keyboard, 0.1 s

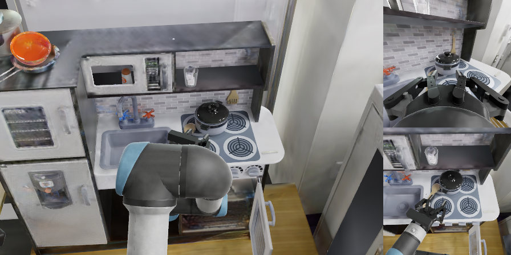R 32 1029 1006, 38 25 89, 92 0 -40, 51. Camera 1354, 1 70 71, 100 -1 0

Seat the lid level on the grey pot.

> d4 r6 w9 x1
